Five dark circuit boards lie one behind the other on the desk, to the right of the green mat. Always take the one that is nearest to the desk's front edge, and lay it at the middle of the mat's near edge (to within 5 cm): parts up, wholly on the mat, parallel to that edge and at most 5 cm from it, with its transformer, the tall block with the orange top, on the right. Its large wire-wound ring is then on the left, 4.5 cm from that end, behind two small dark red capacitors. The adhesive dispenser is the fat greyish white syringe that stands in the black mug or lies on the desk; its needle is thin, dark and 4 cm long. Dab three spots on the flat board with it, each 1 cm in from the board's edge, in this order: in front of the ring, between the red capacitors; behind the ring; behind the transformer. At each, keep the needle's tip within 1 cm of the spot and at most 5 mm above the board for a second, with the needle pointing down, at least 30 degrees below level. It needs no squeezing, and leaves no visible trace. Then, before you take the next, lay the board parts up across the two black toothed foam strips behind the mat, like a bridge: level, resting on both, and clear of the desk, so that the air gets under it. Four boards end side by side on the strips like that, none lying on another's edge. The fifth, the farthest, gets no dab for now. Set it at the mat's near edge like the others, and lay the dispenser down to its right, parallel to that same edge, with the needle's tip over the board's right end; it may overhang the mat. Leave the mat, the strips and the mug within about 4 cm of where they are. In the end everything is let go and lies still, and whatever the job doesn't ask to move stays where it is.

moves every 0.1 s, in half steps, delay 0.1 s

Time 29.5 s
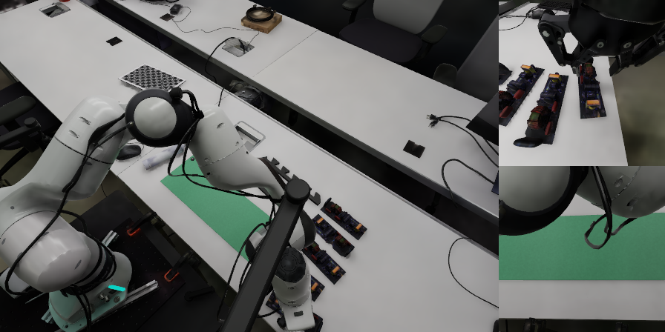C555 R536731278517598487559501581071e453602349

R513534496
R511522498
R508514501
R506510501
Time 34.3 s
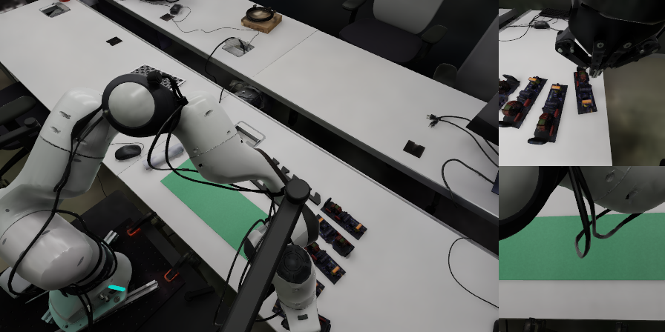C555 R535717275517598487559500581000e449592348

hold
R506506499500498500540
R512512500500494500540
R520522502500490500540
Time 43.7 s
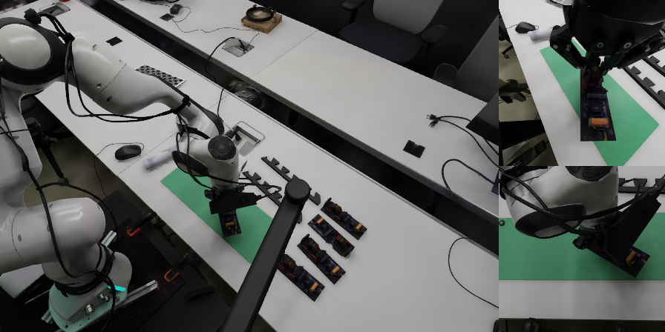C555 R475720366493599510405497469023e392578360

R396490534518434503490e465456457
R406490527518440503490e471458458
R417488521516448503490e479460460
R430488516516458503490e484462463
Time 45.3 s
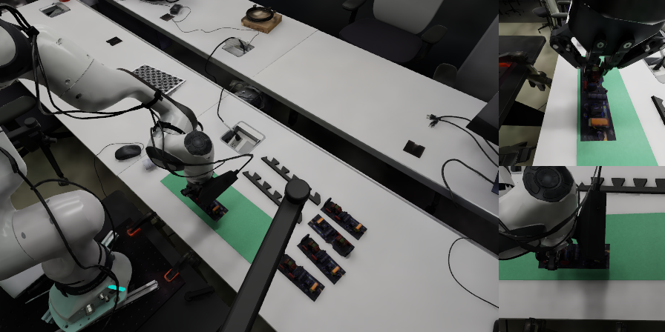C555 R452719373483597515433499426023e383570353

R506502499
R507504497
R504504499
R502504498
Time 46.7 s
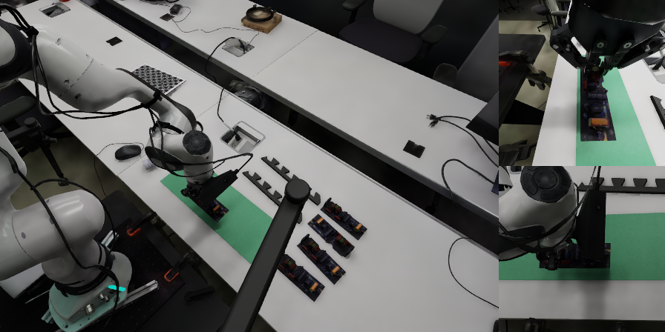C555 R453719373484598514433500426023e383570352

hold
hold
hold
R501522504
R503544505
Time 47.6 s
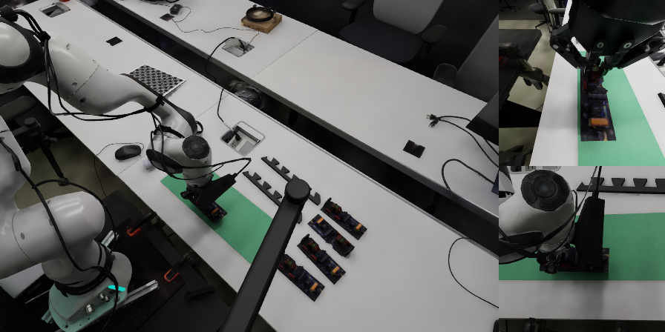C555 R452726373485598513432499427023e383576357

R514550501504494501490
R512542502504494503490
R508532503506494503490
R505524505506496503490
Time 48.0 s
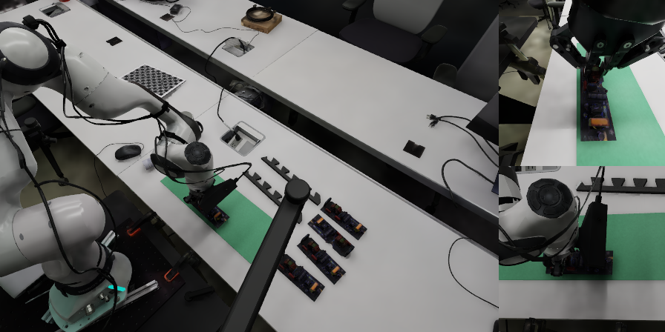C555 R453733373486598512432499427023e384582363

R503516505505496505490
R504510503505496505490e506514509
R502506502505498505490e507510507
R504504503505498505490
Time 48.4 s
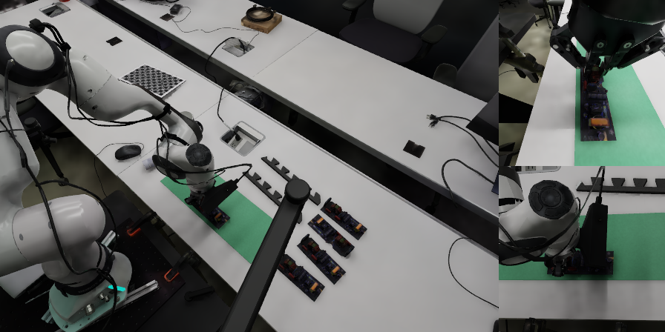C555 R453735373486598512432499426023e384585364

R504502503506498503540
R502500502506498503540
R504500501506498503540
R502500498504498503532
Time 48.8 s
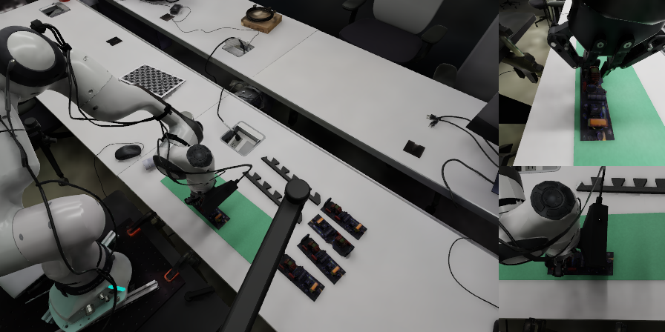C555 R453736373485598513433500426038e384585365

R502500498502498502523
R502500498502498500513
hold
hold
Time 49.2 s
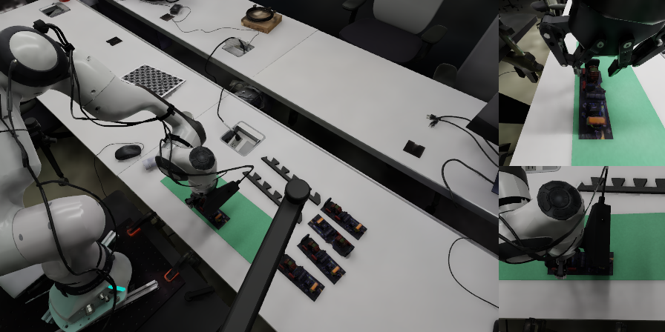C555 R454736373484598514433500425065e385585365

hold
hold
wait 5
R496478499498500500510
R496454499498500500510
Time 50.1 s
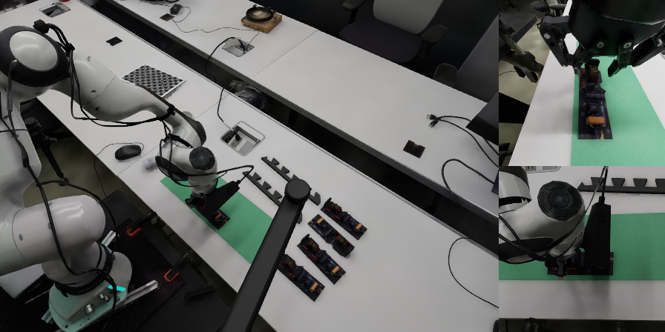C555 R454736373484598515434500425066e385585365

R496422499498500500508
R491394496
R482388499501504504500
R474390497503506507500
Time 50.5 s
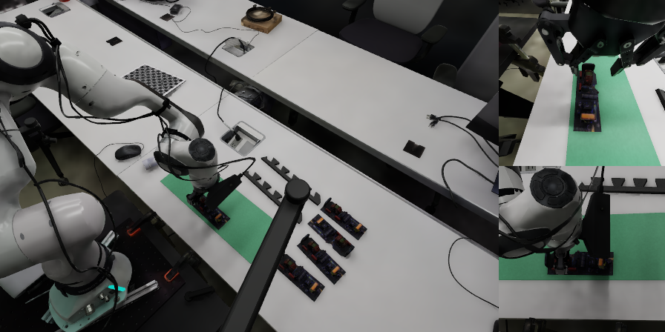C555 R457727374487598512435501424075e382581362

R470424495502506509500
R473454491503506507500
R477476490501506506500
R486486489
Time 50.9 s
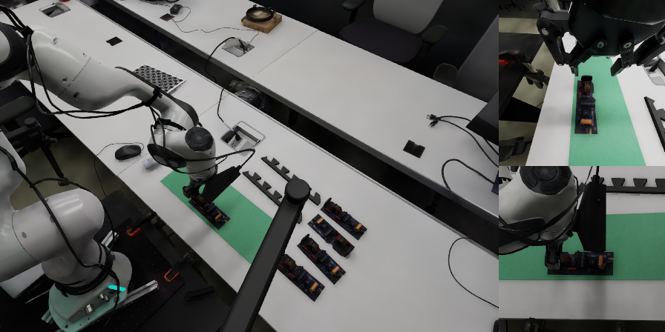C555 R455717374485598515435501424075e380572354

R489488492
R491488494
R492488499
R494490501
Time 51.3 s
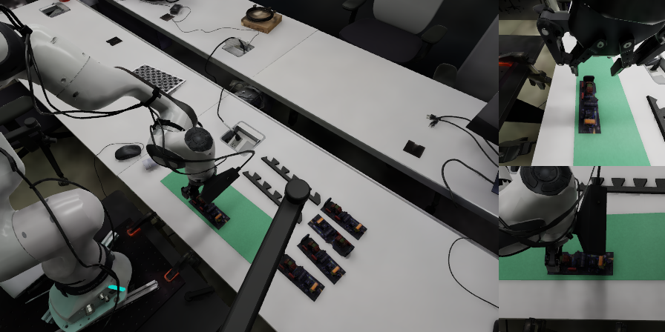C555 R454717373484598513434500425075e381571352

R496492501
R498496502
hold
hold
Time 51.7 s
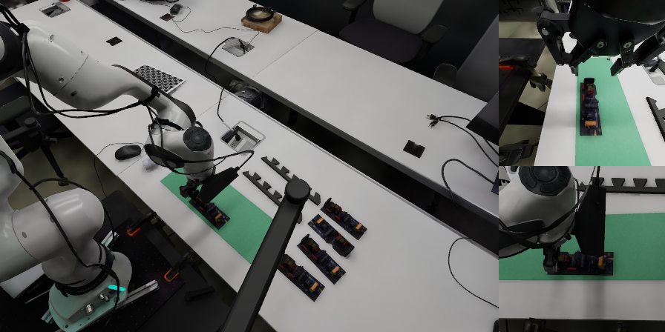C555 R453715373484598515433500426075e382568350

R502504498
R502504498
R502504498
R502504498
R502504498
R502504498
R502504498
R502504498
R502504498
R502504498
hold
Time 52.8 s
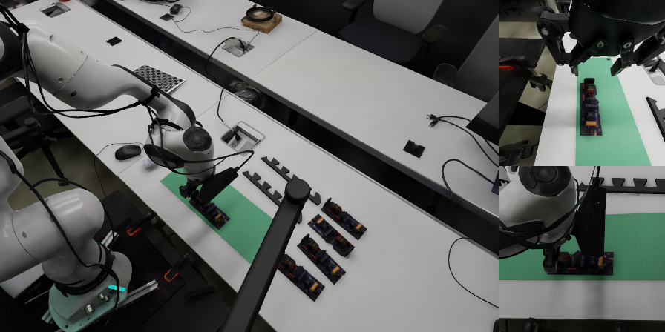C555 R453715373484598514433500426075e382568350

hold
hold
Re500500500
R499500504500498500500e500500500
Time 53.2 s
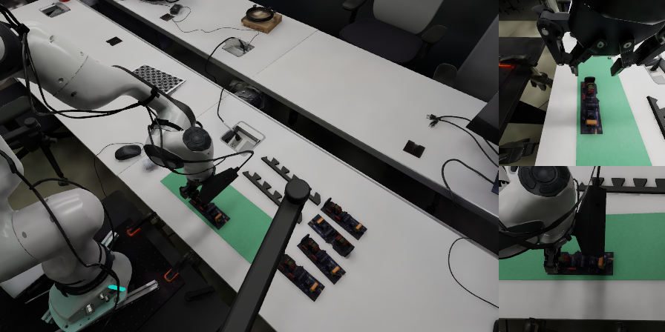C555 R453716372484598513433499426075e382569350

R498500500496498501500e502500500
R496502497492496501500e502500500
R496504491487496502500e502502502
R496506489484494501500e502502502
R497506485482494499500e502502502
R499506482478494498500e504502503
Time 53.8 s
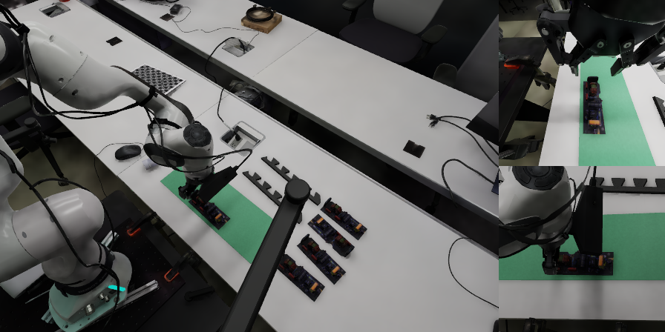C555 R452717371483598508435495424075e381569351

R500506480476492498500e504502503
R502506478474492497500e506502503
R504506480472490495500e507502505
R506506479471490493500e507502505
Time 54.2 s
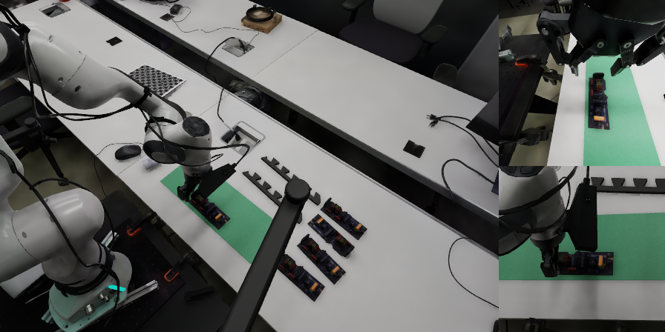C555 R451717368484599495439486422075e381569351

R509506481469488490500e509502506
R511504484469488490500e511502506
R515502486470486488500e513502506
R520502491472484487500e513502506
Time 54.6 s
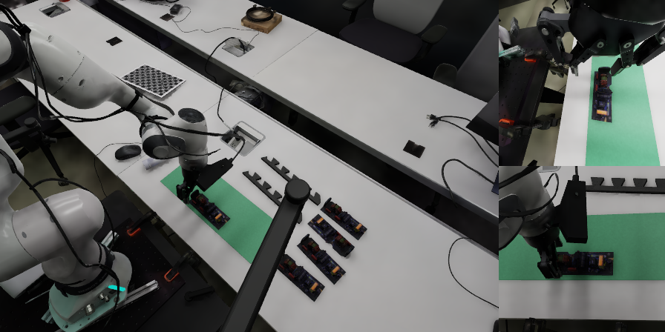C555 R451718366491597478444476420075e380570351

R521500496473484483500e513502506
R522500502475482481500e513502506
R523500508475480479500e513502504
R524498515478478478500e513502504
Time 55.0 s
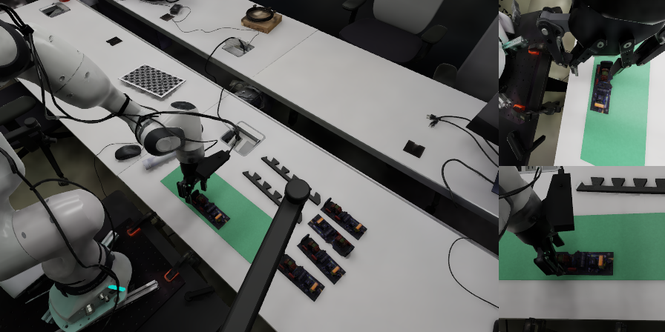C555 R453718365503593464450470419075e380571352

R524498523480478476500e513502504
R523498531484476475500e513500504
R519498538488474475500e513500504
R516500544491472474500e513500504
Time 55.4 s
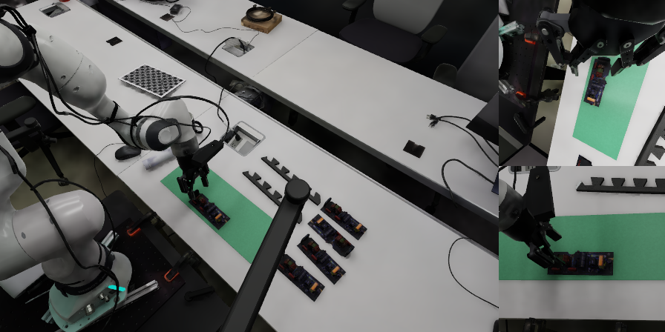C555 R456718370522587456458468415075e380571353

R513500551494472475500e514500503
R508500556498470475500e516500503
R503502564502470478500e516498503
R496502566504468478500e516498503
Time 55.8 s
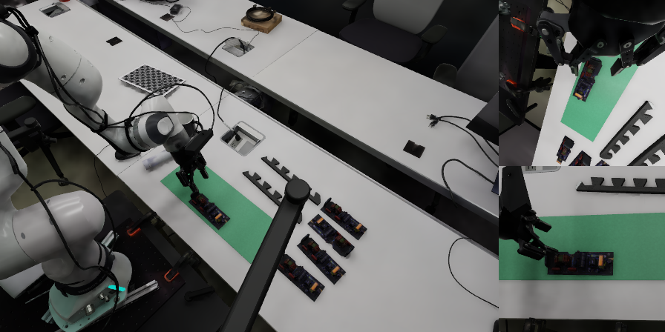C555 R457719379541582460469471409075e380572354

R489502569508468481500e516498503
R483502572509466483500e516498501
R477504573513466486500e516496501
R470504574514466488500e516496501
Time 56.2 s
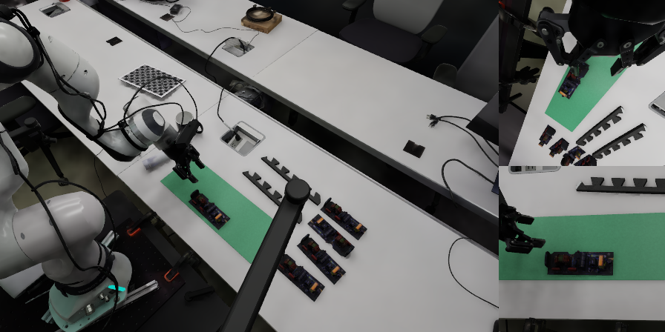C555 R453720391557578473485478404075e380573354

R464504573516466491500e516496501
R460504572516466493500e516496499
R455504569517468497500e516494499
R452502564516468499500e516494499
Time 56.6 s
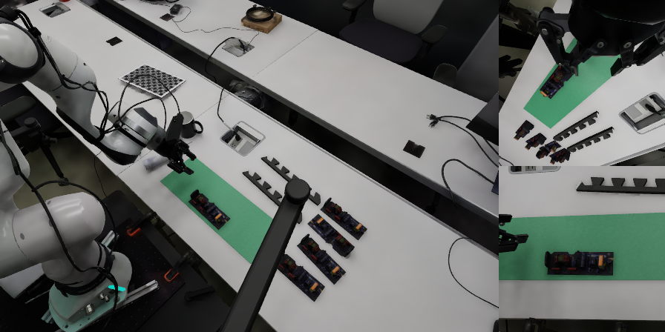C555 R445722403564577492504486401075e380573355

R448502560516468501500e514494499
R447502555516468503500e515492497
R444500551517470505500e515492497
R445500547515470507500e517492497
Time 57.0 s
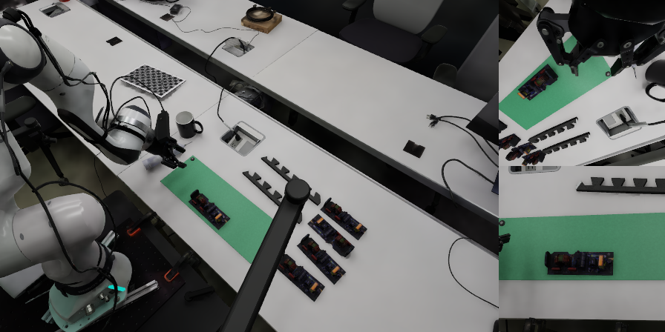C555 R435724412563577510522495403075e380574355

R446498541515472509500e517492497
R446498537513472508500e517492497
R450496531512474510500e515492497
R450496528512476510500e515492497
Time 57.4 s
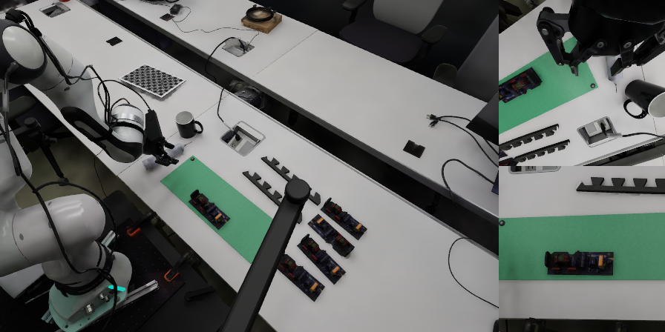C555 R424726419557578525538503407075e380574355

R455494524510478510500e515490495
R458494521508480510500e515490497
R462492518508480510500e515490497
R469492517506482509500e515492497
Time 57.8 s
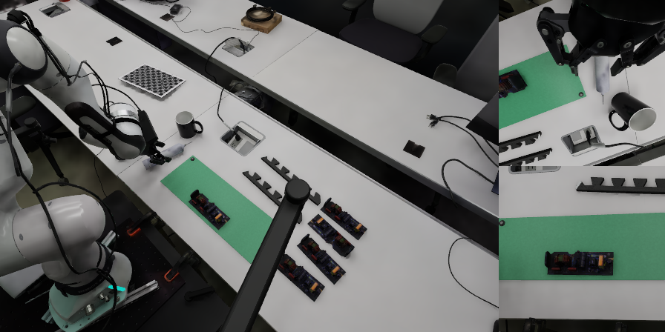C555 R415727422549580536549509413075e380574356

R473492513506484509500e515492497
R479490513505488507500e515492497
R484490509505490507500e515492497
R488490508503490507500e515490495
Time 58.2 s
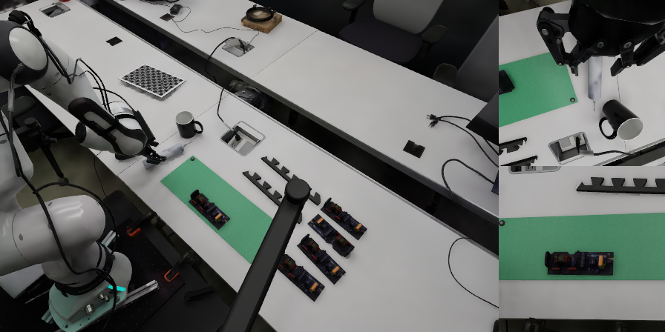C555 R409728424542581541555513418075e380574356

R495488505503492505500e515490495
R501488504501494504500e515490495
R506488503e515490495
R509488504
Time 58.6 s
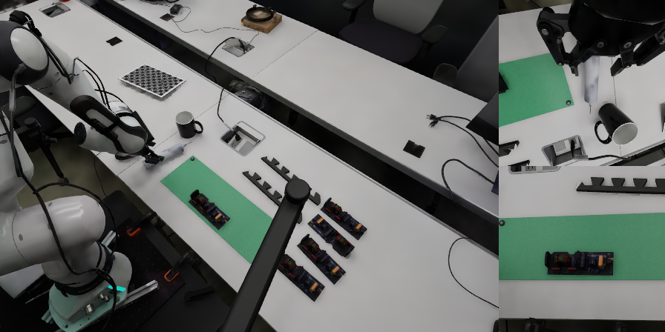C555 R406728424539581543558515420075e380574356

R511488504
R511488504
R509488504
R510488502
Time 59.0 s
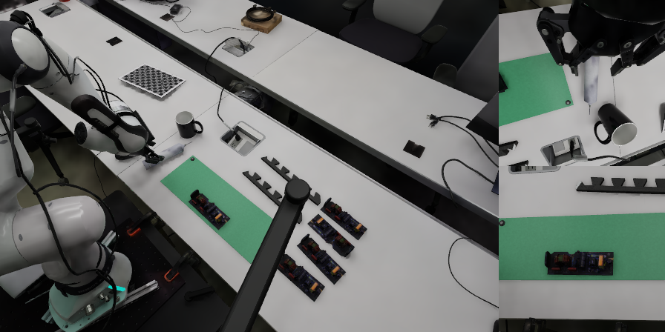C555 R406728424538581543558515420075e380574356

R506490501
R502494498
R499498496
R497502495
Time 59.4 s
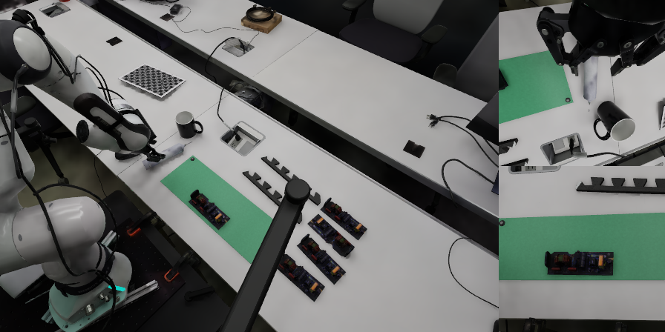C555 R407726425538582544558516420075e382573355

R499502494
R501502494
R503502494
hold
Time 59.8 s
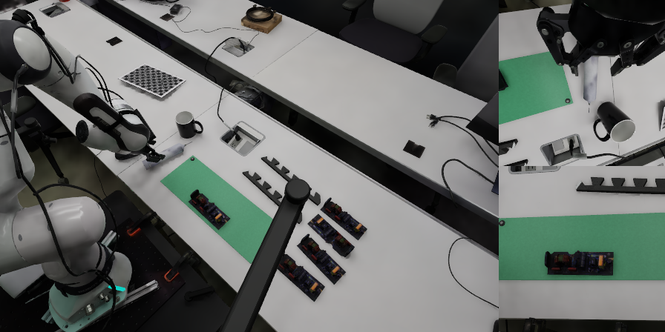C555 R407727425537582544558516420075e382573355

hold
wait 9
R501520506
R500540510
R497556514
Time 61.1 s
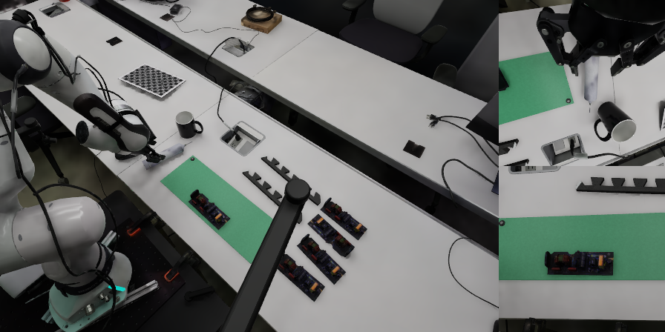C555 R407727425538581544558516420075e382574356

R495570517
R496574520
R498572522
R498560520
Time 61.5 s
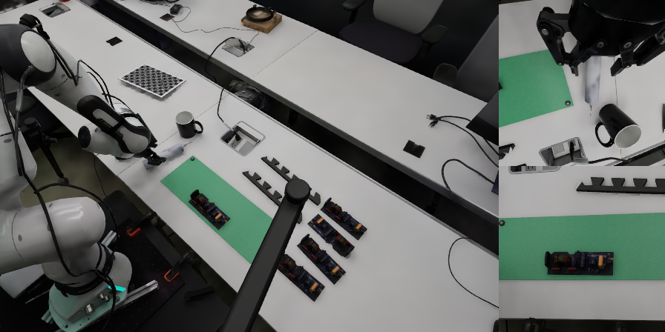C555 R407732425539581545558516420075e381577358

R499550518
R497538516
R498530512
R496526509
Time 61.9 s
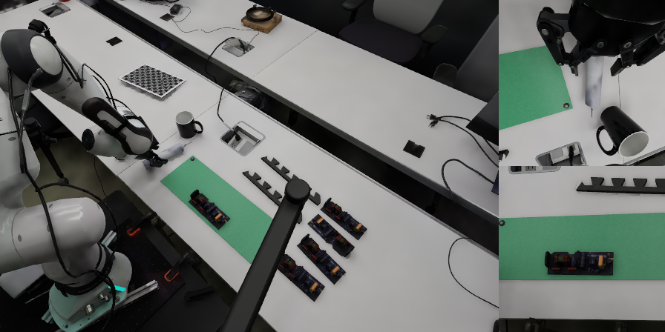C555 R407736426539581544558516420075e380581361

R496524509
R497524508500498502460
R499524508500498502460
R499522506498500500460
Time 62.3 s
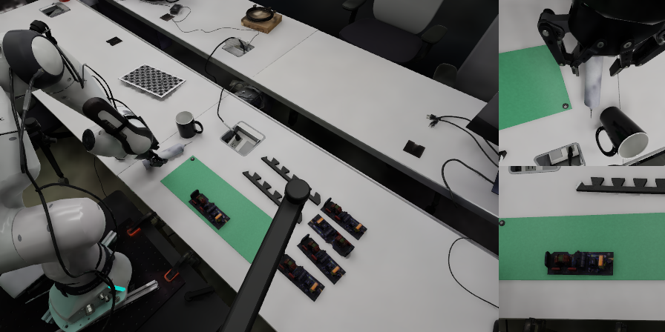C555 R407737427538581545559516421067e381582362

R501516504498500500460
R499510504498500500460
R498502502500500500460
R498502502500500500460
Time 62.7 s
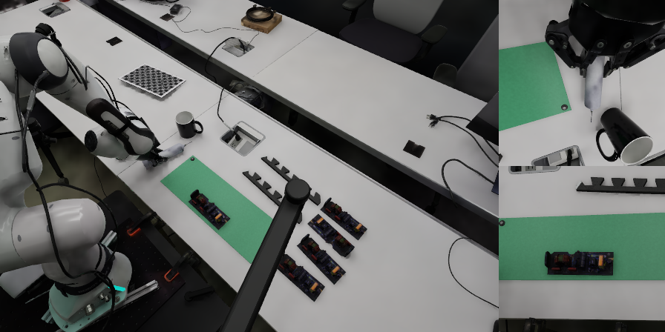C555 R407739427538581545559516421042e381583363

R498502502500500500460
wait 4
R503482492
R507462485
R515432474
R523404464
R526386458
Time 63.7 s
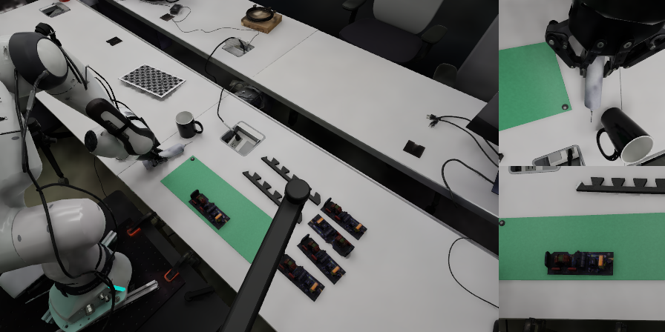C555 R408738427538581545559516421042e381582362

R522376455
R510398459
R500424465
R493448472
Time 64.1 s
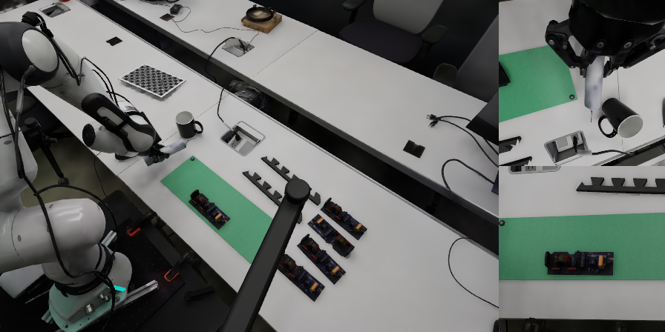C555 R412728424539581545558516420042e384574357

R490462476
R491468480
R493468484
R494468489
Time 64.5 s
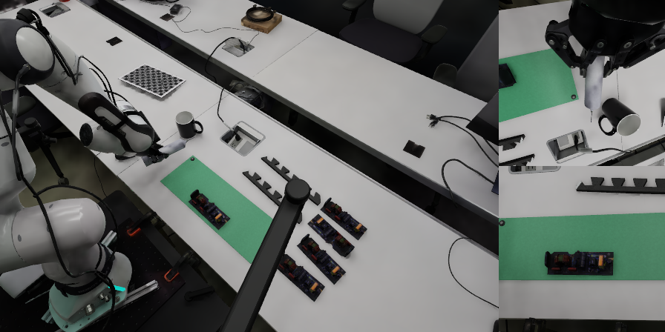C555 R412726422539581544558516420042e384572354

R495472493
R498480498
R500492498
hold
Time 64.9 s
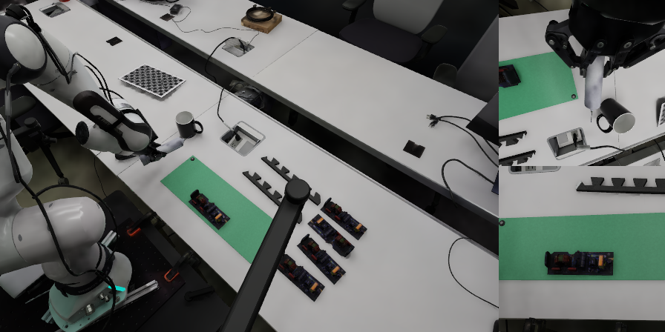C555 R411722421538581545559516421042e384569351

R502506500
R502508502
R501508504
R501508504
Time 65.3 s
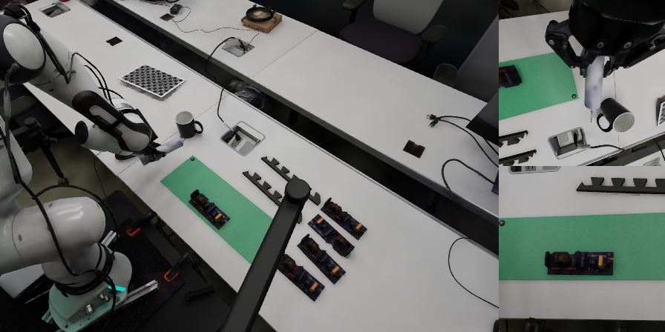C555 R411721420538581545559516421042e384568350

R501508504
R501508504
R501508504
R501506504
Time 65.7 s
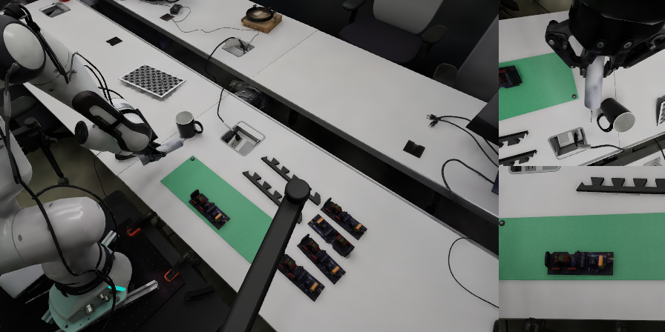C555 R411721420538581545559516421042e384568351

R501506506
R501504506
R499502506
hold
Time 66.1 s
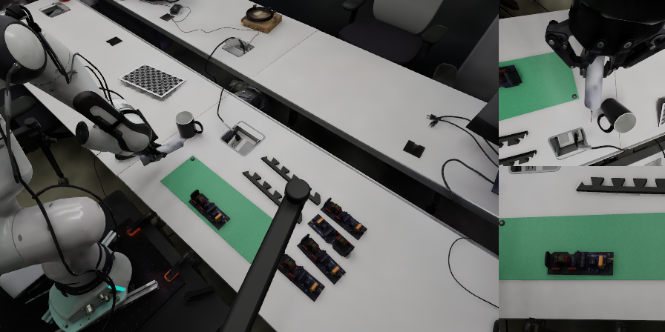C555 R411722421538581544559516421042e384569351

hold
hold
R500498500500502502490e500498498
R504496501504508503490e500498498
R510492502508516503490e498498498
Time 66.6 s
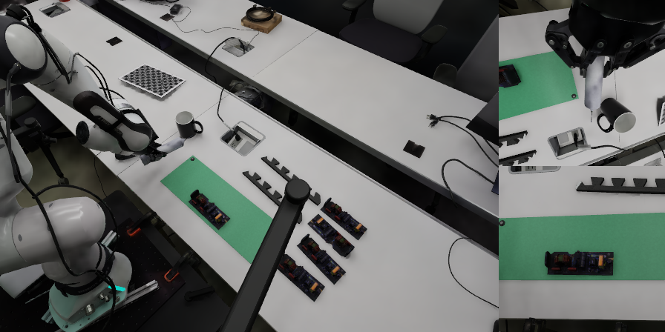C555 R411722421538581545559516421042e384569351

R517488505513526506490e495496495
R527482507519536508490e493494493
R539476509525546507490e488492490
R545468510531556508490e484490487
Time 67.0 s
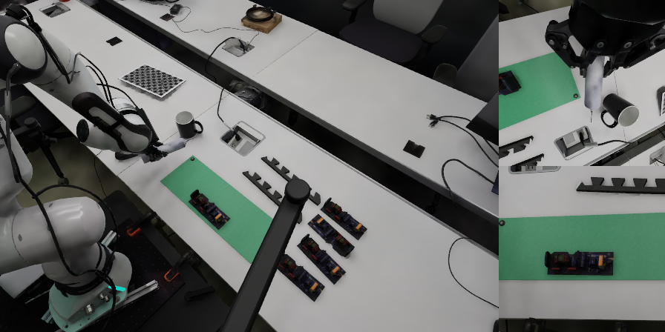C555 R413721422541580543548522415042e384569351

R549462509537564507490e481488482
R554456506543570508490e477486480
R561452499549576509490e478484476
R567446490555582510490e478482474
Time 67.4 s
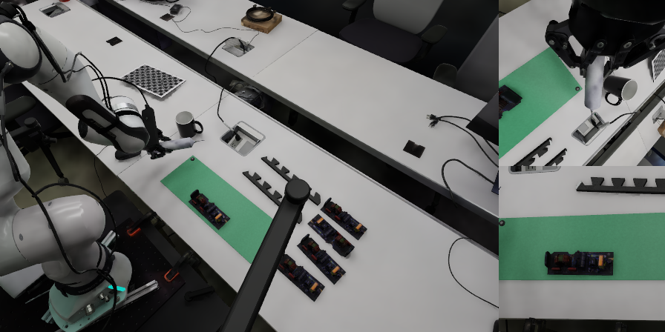C555 R420718425550576542518538409042e382569351

R573442481559588509490e479480470
R574436473563592510490e480478466
R576430465568596508490e482474464
R577426457572598507490e483472460
